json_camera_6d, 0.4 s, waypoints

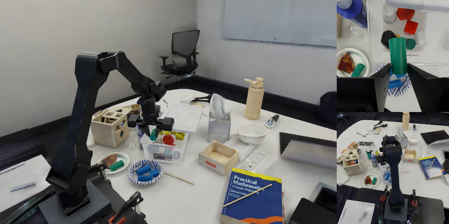R -68 100 914, 6 79 61, 98 8 -20, 26. Camera 646, -3 -90 -44
{"arm": {"position": [-0.068, 0.100, 0.914], "rotation": [0.212, -0.609, 0.764, 0.975, 0.083, -0.204], "gripper": 0.026}}

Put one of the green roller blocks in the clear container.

{"arm": {"position": [-0.033, 0.102, 0.964], "rotation": [0.236, -0.554, 0.799, 0.971, 0.096, -0.221], "gripper": 0.014}}
